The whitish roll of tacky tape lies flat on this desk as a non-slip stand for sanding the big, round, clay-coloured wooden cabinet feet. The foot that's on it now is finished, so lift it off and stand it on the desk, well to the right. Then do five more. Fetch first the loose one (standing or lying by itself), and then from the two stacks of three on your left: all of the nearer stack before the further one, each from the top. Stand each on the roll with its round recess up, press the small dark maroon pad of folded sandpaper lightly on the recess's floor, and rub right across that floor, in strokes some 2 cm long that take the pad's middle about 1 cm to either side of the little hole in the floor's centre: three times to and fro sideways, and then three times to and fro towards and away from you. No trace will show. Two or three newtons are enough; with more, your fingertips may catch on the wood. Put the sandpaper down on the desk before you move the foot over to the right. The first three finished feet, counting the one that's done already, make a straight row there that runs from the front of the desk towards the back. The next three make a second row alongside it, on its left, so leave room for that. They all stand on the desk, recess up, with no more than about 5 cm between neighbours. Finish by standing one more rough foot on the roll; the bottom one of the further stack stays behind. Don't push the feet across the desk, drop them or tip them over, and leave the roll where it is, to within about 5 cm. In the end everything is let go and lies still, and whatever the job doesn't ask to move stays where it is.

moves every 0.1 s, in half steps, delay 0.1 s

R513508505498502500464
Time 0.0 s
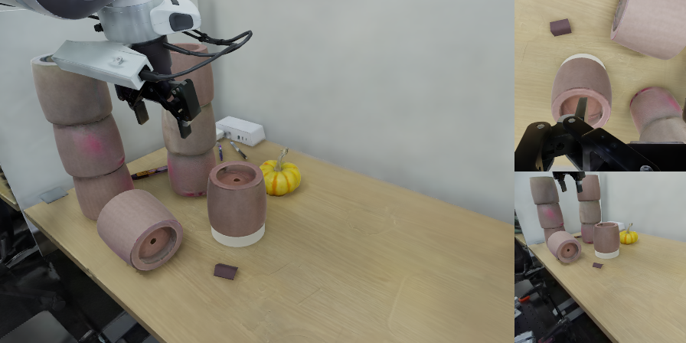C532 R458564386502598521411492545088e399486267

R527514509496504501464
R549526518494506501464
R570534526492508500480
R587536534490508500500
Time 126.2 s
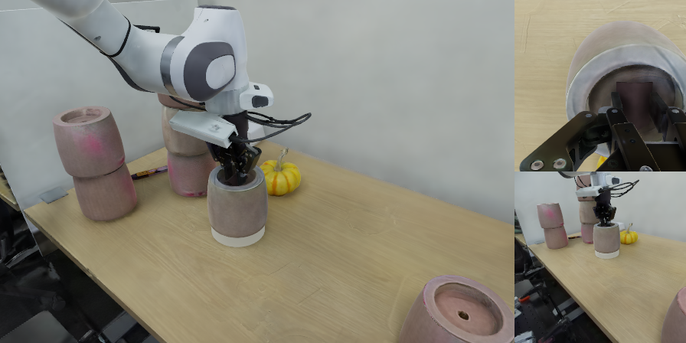C532 R487603408504600505419500559031e427487313

R504496501
hold
hold
hold
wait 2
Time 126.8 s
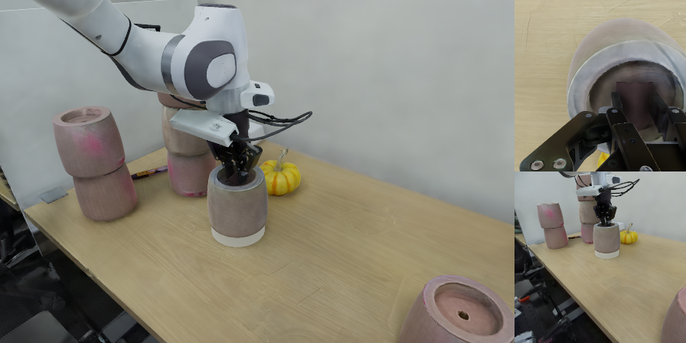C532 R487603408504600506419500559031e427487313

hold
R498504500
R498506500
R498510500
R500510500
R500512500
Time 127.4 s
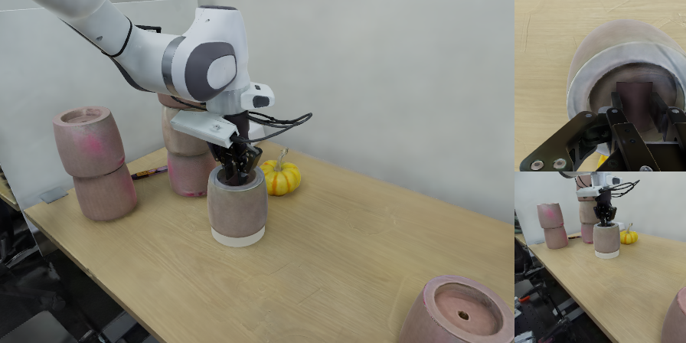C532 R487604408504600505420500559031e428487313

R496512501
R491512504
R482512507
R474512509
R469512510
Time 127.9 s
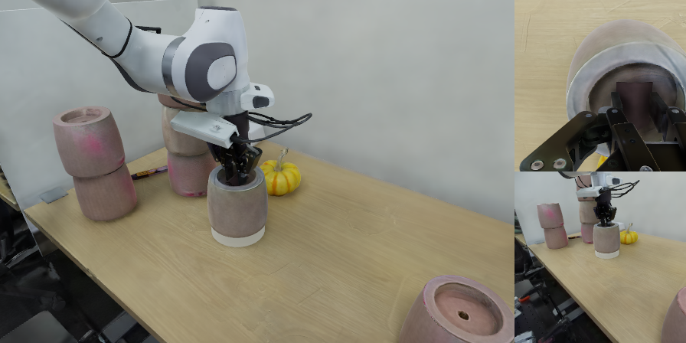C532 R487604408504600505419500559031e428487313

R465512509
R475512503
R486512497
R501512486
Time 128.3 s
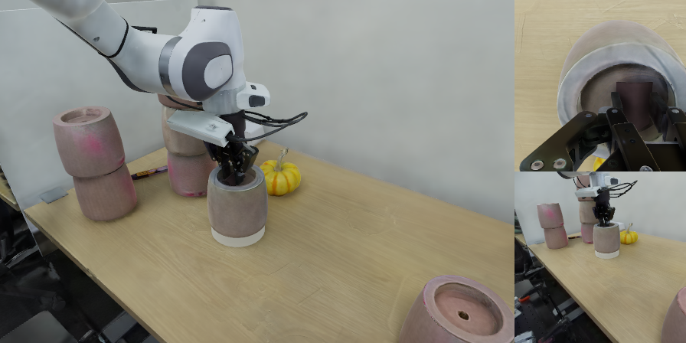C532 R485604409504600505419500559031e427487313

R515514476
R527516467
R539518459
R539518459
R534516460
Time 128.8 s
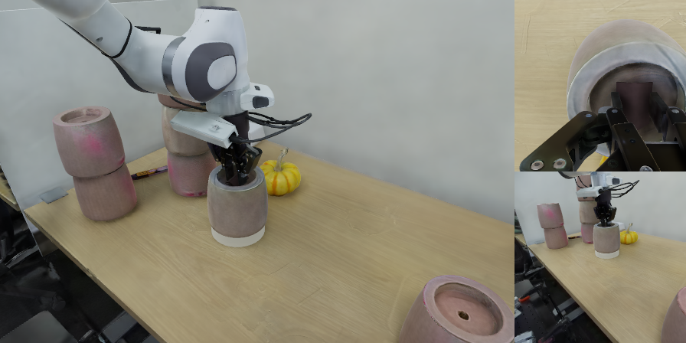C532 R488604407504600505420500561031e428487313

R518516471
R502516482
R487516493
R475514501
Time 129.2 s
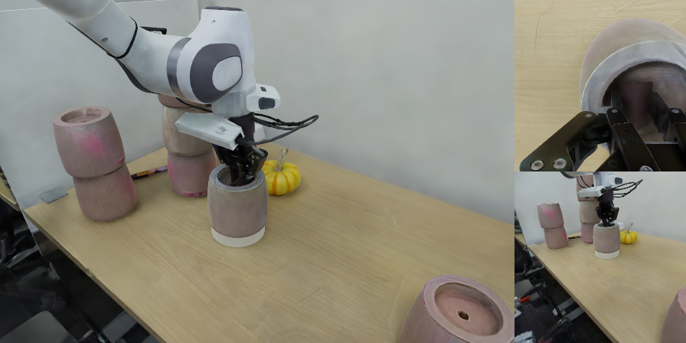C532 R490604406504600505421500561031e428487313

R464514509
R451514519
R449516520
R451516521
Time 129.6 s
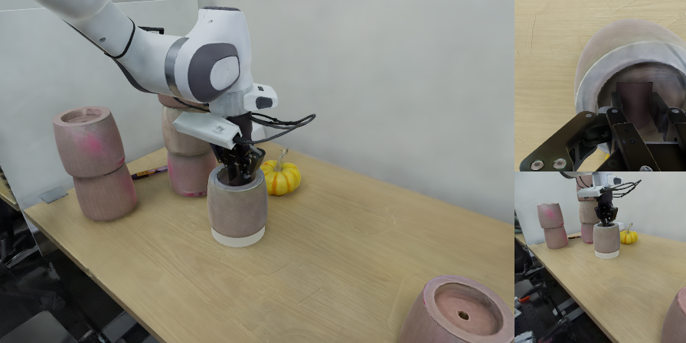C532 R489604407504600505420500560031e428487313

R465514511
R477514502
R496514489
R510518480
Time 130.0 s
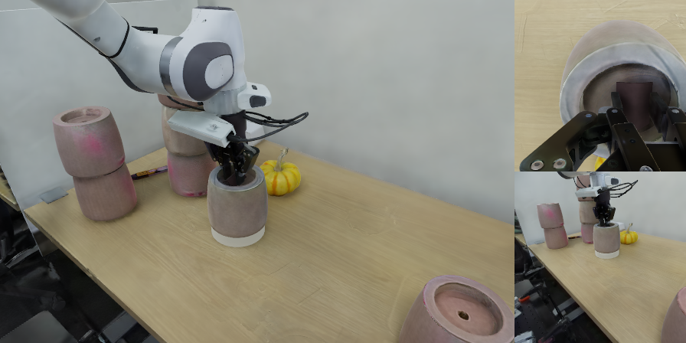C532 R486604409504600505419500559031e427487313

R522520470
R536524462
R539524459
R536524460
R520522469
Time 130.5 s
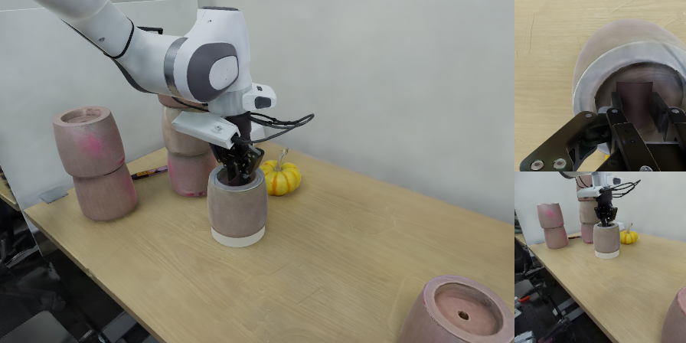C532 R489604407504600505420500561031e428487313

R506522481
R487520493
R475520501
R465520509
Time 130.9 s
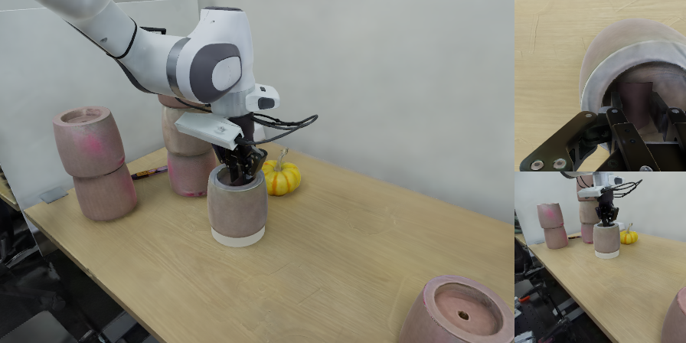C532 R490604406504600505420501561031e428487313

R451518519
R449518522
R447518522
R461516513
R475514503
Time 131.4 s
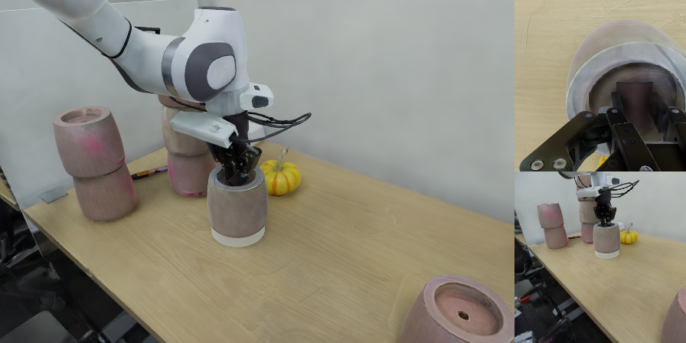C532 R486604408504600505419500559031e428487313

R494514491
R508514479
R520516471
R534516462
R536516460
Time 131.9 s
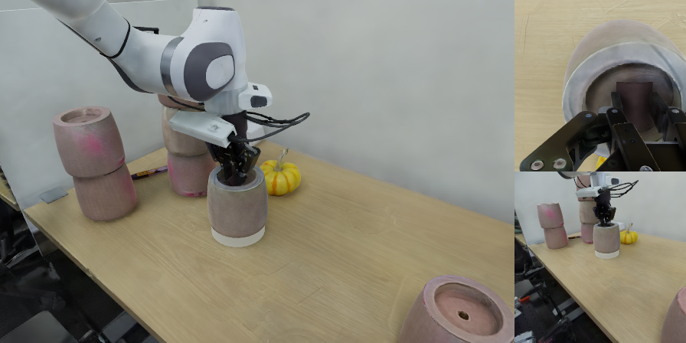C532 R486604408504600505420500559031e428487313

R534514460
R518514469
R504514480
R487512491
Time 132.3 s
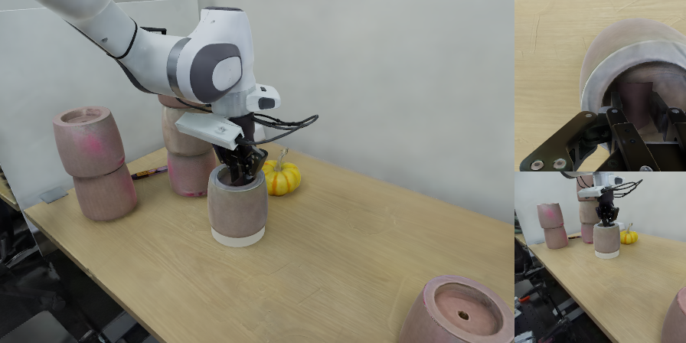C532 R490604406504600505421501561031e428487313

R475512501
R464512509
R451512519
R449512520
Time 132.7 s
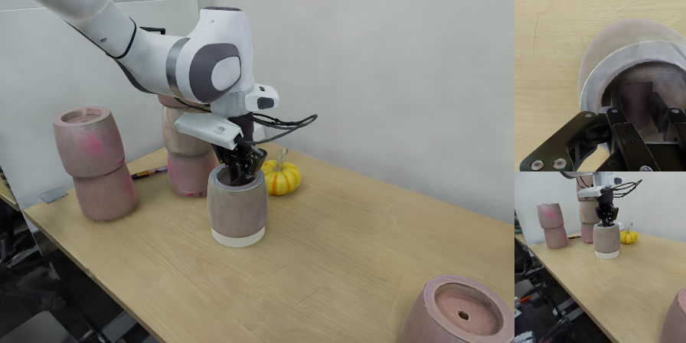C532 R489604407504600505420501560031e428487313

R449512520
R465512511
R479512502
R493512495
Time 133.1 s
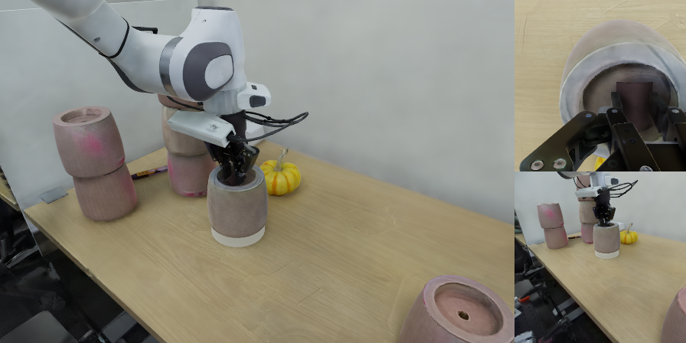C532 R486604409504600505419500559031e427487313

R498516491
R504518489
R509522485
R514524482
R518526479
R520524480
R518526479
R516524481
R514524482
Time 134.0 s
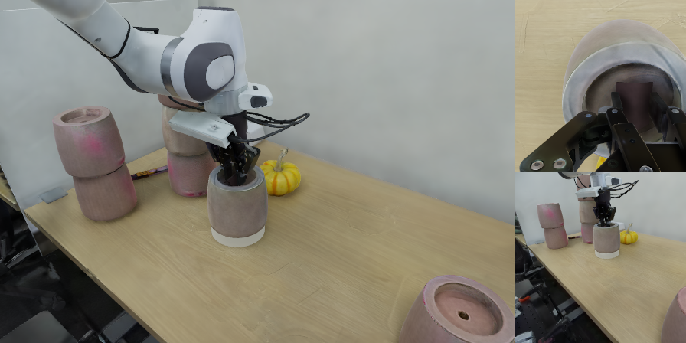C532 R486604408504600505420500560031e428487313

R513524484
R500500500500500500490
hold
hold
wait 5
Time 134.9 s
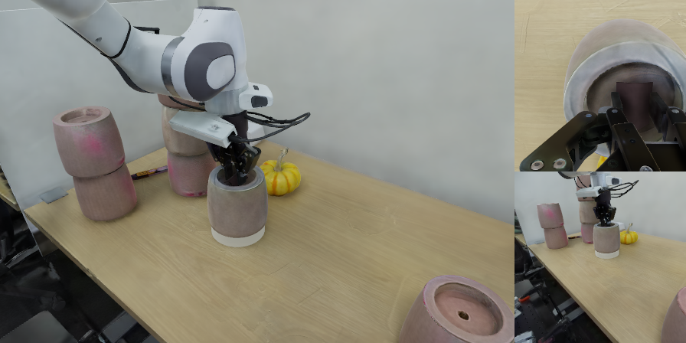C532 R486604408504600505420500560031e428487313

R504502503
R507504505
R514508513
R519510518
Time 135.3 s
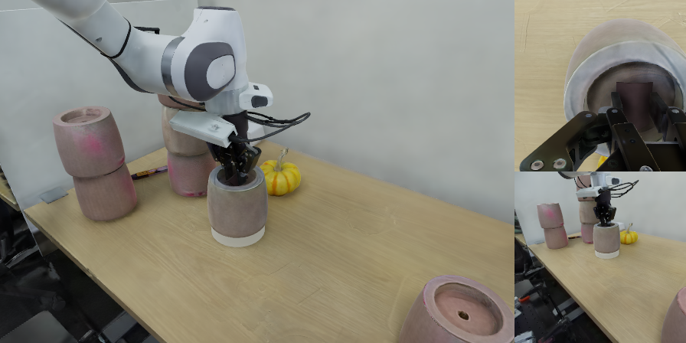C532 R487604408504600505420501560031e428487314

R520514520
R520514520
R512514511
R506512501
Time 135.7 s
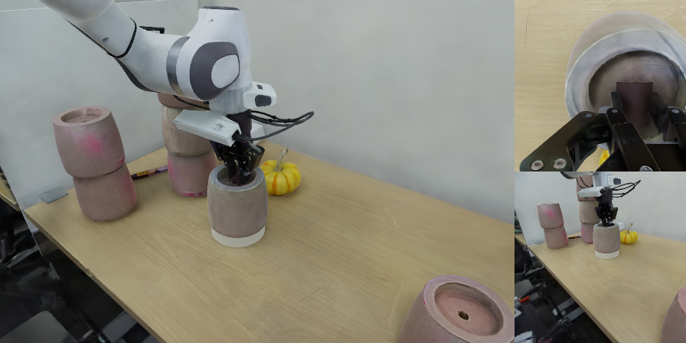C532 R488604410504600505420500560031e429488315

R493512486
R483510472
R473510460
R462510446
R459510441
R456510436
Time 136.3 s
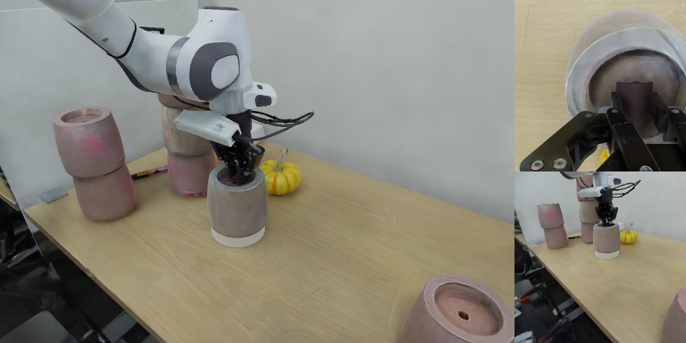C532 R488604410505600506420500560031e428487315

R465510450
R474510464
R491508486
R503508505
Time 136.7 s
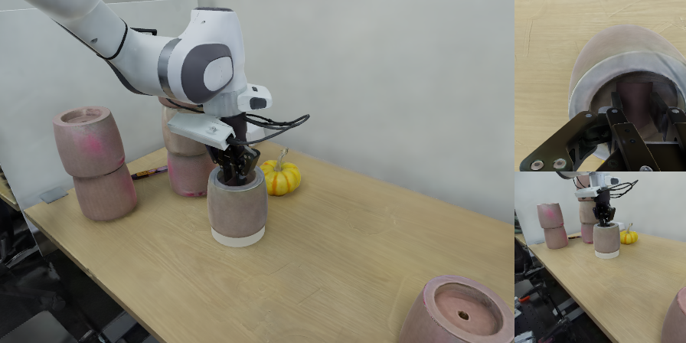C532 R486604406505600505420501560031e427486312

R513508517
R522508531
R526508536
R524510535
R512510521
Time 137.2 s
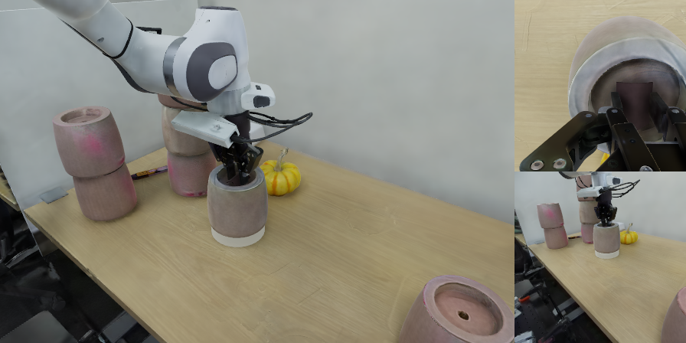C532 R488604409505600505420501560031e428487314

R503508505
R490508488
R479506473
R469506459
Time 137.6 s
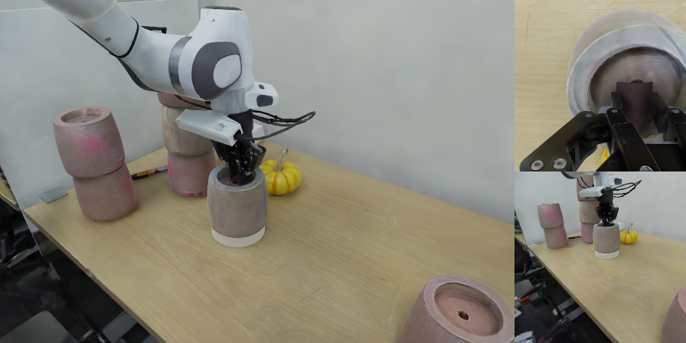C532 R489604410504600505420500560031e429488315

R460506447
R455506440
R453506438
R465508452
R476508469
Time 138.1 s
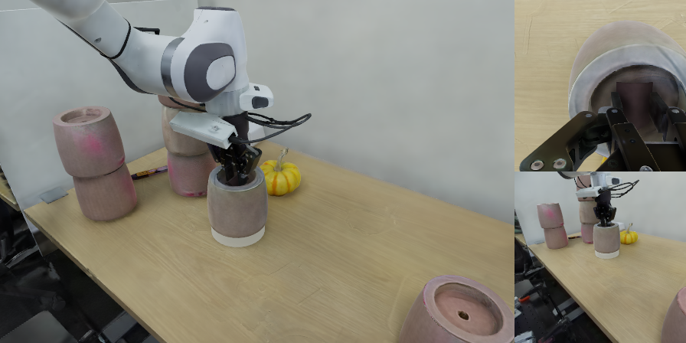C532 R487604407505600505420501560031e427487313

R491506492
R504506509
R514506521
R524506535
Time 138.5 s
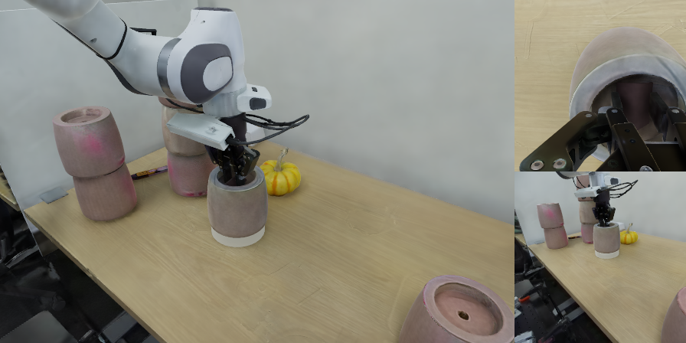C532 R486604406505600505420501560031e427486312

R527506538
R526508536
R512510521
R503508507
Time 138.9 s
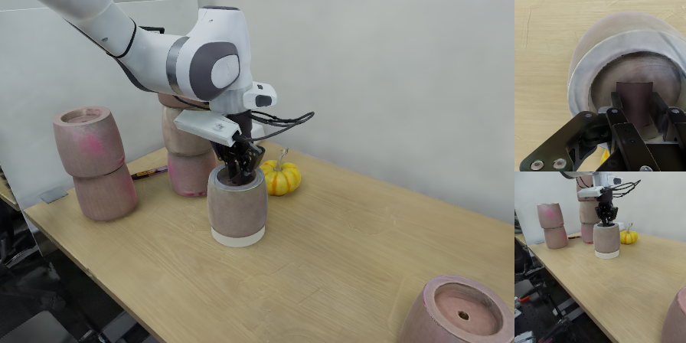C532 R489604409505600505420501560031e428487315

R488506487
R479506473
R469506459
R458504447
R455504440
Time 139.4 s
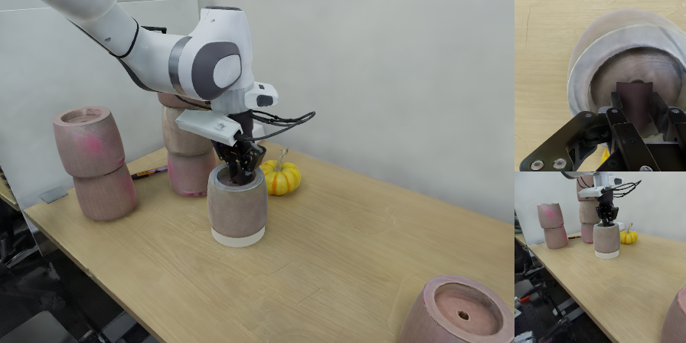C532 R489604410504600505420501560031e429488315

R453504440
R464504454
R477506471
R491506492
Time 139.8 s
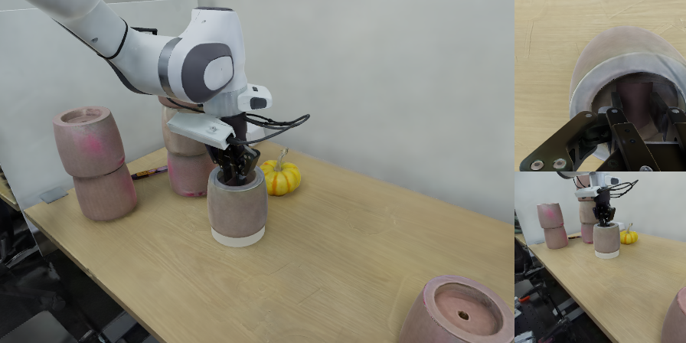C532 R486604406504600504420501560031e427486312

R503506507
R504506509
R511510516
R516510524
R517510526
R519510528
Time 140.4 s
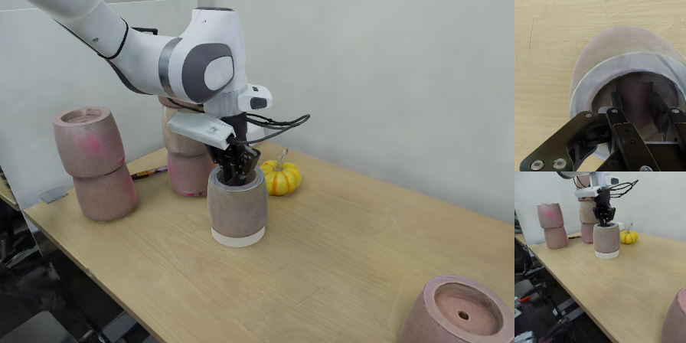C532 R486604406504600504420501560031e427486312

R515510525
R516510524
R516510524
R514510521
